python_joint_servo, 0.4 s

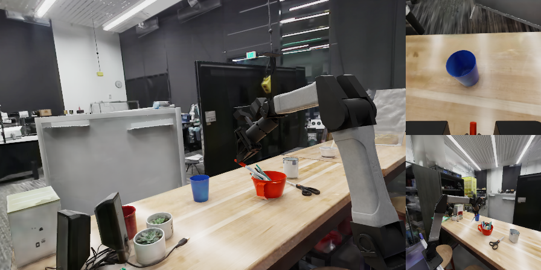R joints -22 106 97 -39 -31 -13, 460 -102 173, 73 26 -63, 16 -96 -22, 10. Camera -85 522 381, 77 -63 -12, -64 -76 -7
arm.servo_j([-0.389, 1.855, 1.701, -0.678, -0.550, -0.232])
arm.gripper.move(0.010)

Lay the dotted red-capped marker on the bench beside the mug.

arm.servo_j([-0.213, 1.747, 1.589, -0.700, -0.306, -0.117])
arm.gripper.move(0.000)
